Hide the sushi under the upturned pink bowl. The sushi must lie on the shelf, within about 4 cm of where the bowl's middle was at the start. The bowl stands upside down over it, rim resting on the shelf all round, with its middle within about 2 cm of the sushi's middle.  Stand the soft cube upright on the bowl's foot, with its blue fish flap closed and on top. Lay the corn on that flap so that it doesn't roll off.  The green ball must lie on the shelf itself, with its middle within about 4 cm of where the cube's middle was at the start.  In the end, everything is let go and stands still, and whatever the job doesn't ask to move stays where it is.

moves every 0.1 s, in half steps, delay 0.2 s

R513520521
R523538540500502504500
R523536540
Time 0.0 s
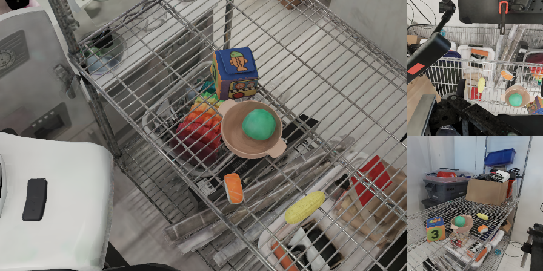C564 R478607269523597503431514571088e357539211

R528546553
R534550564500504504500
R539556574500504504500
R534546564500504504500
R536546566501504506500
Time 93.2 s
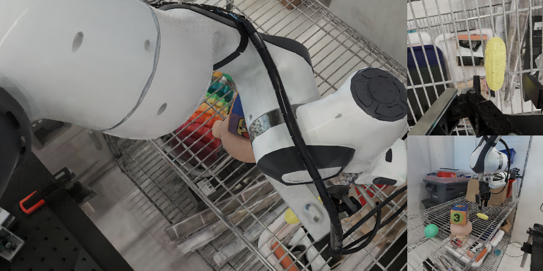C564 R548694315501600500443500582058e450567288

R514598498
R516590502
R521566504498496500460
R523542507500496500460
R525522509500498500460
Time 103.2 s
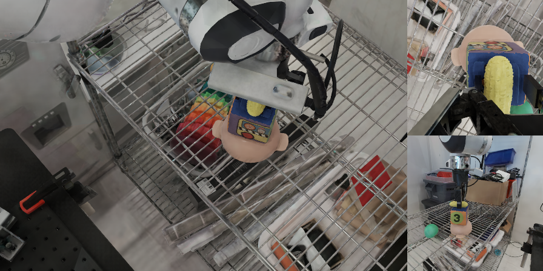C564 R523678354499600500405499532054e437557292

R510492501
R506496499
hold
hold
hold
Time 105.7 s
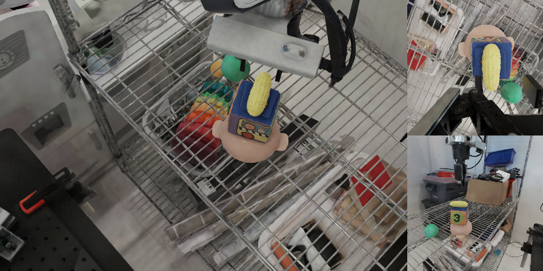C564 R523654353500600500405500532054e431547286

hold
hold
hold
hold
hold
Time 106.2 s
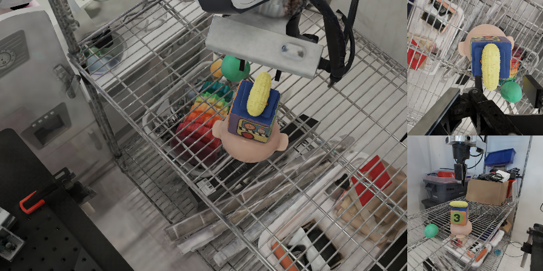C564 R523654353501600500405501532054e431547286

hold
hold
hold
hold
hold
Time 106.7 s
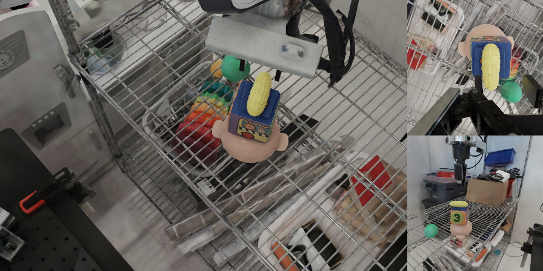C564 R523654353501600500405501532054e431547286

hold
hold
hold
hold
hold
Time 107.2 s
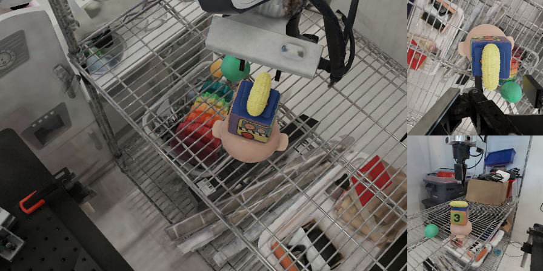C564 R523654353501600500405501532054e431547286

done
